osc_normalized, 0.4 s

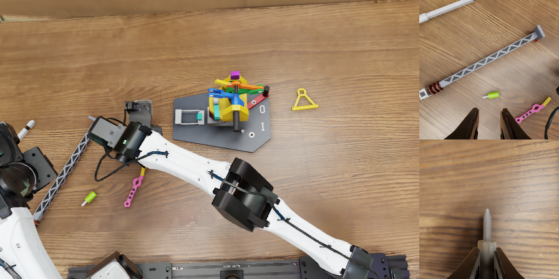R 357 214 26, 50 1 -87, 1 -100 -1, 13. L 209 382 256, 38 24 -89, 54 -84 0, 19. Camera 34 27 900, 33 2 -94, -4 -100 -4

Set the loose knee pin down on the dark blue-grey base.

[0.000, -0.001, -0.008, 0.000, 0.000, 0.000, 1.00, 0.000, 0.000, 0.000, 0.000, 0.000, 0.000, 0.61]
